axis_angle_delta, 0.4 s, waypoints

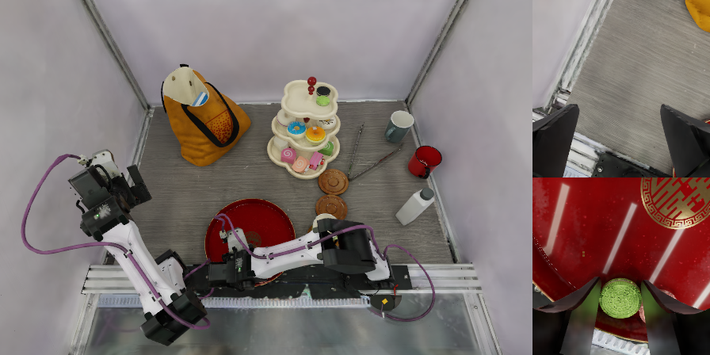R 21 101 25, 45 19 -87, 39 -92 1, 41. L 178 418 248, 69 33 -65, 43 -90 -1, 86. Camera -185 -6 963, 50 4 -86, 1 -100 -4

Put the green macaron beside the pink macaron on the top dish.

right position: 0.2 0.3 0.5; rotation: 0.70 -0.68 -0.22 1.2; gripper: 3.4
left position: 0.0 0.0 0.0; gripper: 8.6
